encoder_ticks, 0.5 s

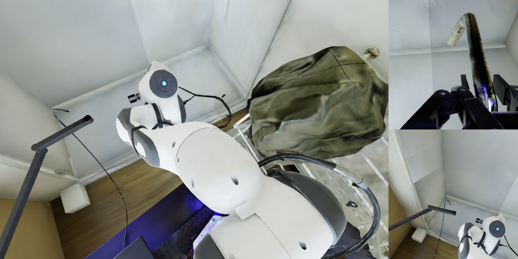R joints 59 -3 27 -137 19 166 -11, 614 -53 282, 55 2 -83, 15 98 12, 39. Camera 154 63 1000, 29 -23 -93, -62 -78 0
2722,2011,2352,488,2266,3941,1928,39

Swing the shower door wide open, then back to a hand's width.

2716,2011,2354,488,2268,3938,1909,49
